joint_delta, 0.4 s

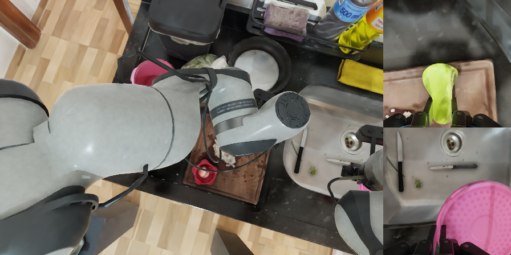R joints 26 -14 -45 -156 -45 142 18, 372 -461 144, 0 -30 -95, 0 -95 30, 8. L joints -30 38 -20 -106 19 140 -54, 417 -173 40, 0 0 -100, -13 -99 0, 25. Camera 251 -38 867, 18 5 -98, 27 -96 0

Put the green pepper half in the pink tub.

R500500500500500500500492 L512453484494476459515499
